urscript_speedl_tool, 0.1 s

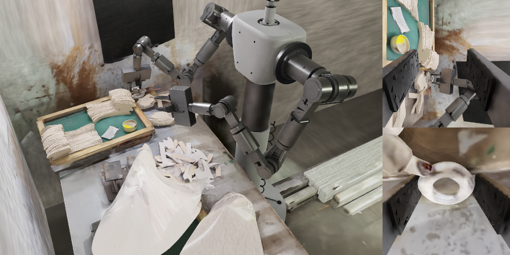R -342 1091 1843, -18 95 27, -91 -5 -41, 52. L -142 844 1303, -81 24 54, -15 -97 20, 47. Camera 1126, 0 60 80, 100 0 0

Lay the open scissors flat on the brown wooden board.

speedl(in_tool([0.003, -0.002, 0.010, 0.00, 0.00, 0.00]), a=5) # right
rq_move(224) # right
speedl(in_tool([0.000, 0.000, 0.000, 0.00, 0.00, 0.00]), a=5) # left
rq_move(128) # left
